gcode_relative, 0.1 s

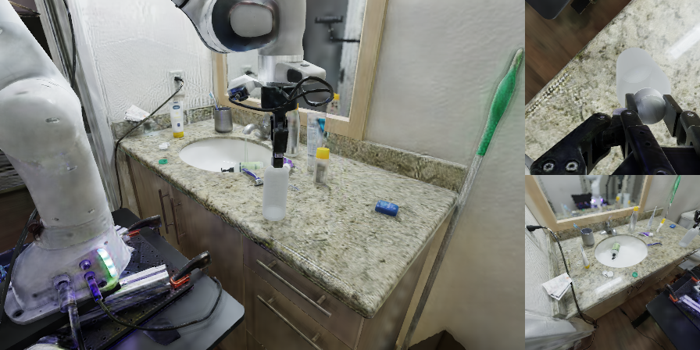R 357 -215 156, -1 0 -100, 72 69 -1, 29. Camera -87 -574 398, 66 60 -44, 68 -74 1

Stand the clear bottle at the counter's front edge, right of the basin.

G91 G1 X0.1 Y0.0 Z-1.2 A0.0 B0.0 C0.0 S0.0
